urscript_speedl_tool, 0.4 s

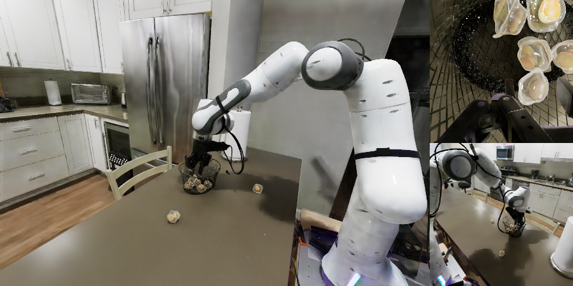R -62 426 760, -12 99 -7, -75 -14 -65, 47. Camera 483, 2 33 94, 100 -7 0

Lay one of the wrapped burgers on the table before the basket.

speedl(in_tool([0.000, 0.000, 0.023, 0.00, 0.00, -0.01]), a=5)
rq_move(120)
